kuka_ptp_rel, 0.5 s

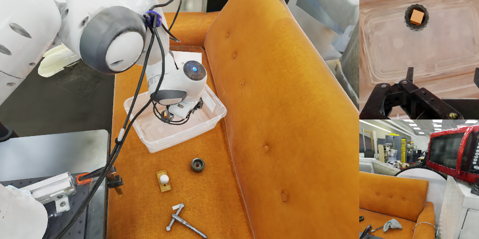R joints 34 63 10 -98 34 168 84, 450 445 173, -6 30 -95, 98 18 -1, 82. Camera 360 -199 984, 7 60 -79, 99 -12 0

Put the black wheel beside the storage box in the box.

PTP_REL {A1 -5.89, A2 -1.41, A3 -0.60, A4 -1.73, A5 -4.41, A6 -3.91, A7 -8.82}
GRIP(81.6)
